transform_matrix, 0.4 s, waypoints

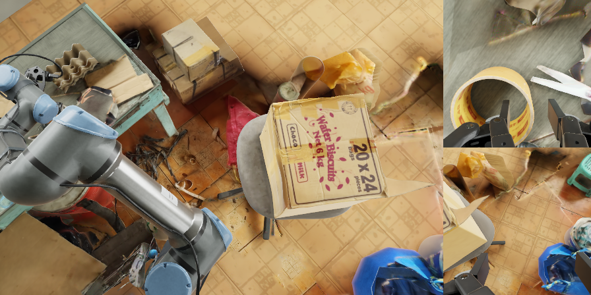R 375 -332 548, 48 2 -88, 3 -100 -1, 87. L 274 962 37, 0 1 -100, 33 -95 0, 41. Camera 181 225 1297, 20 10 -97, 46 -89 0
right matrix: 0.878 0.031 0.478 0.375 0.023 -0.999 0.024 -0.332 0.479 -0.010 -0.878 0.548; gripper: 0.087
left matrix: 0.945 0.326 0.004 0.274 0.326 -0.945 0.006 0.962 0.006 -0.004 -1.000 0.037; gripper: 0.041

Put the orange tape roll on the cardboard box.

left matrix: 0.945 0.326 0.004 0.275 0.326 -0.945 0.008 0.963 0.007 -0.006 -1.000 0.031; gripper: 0.001
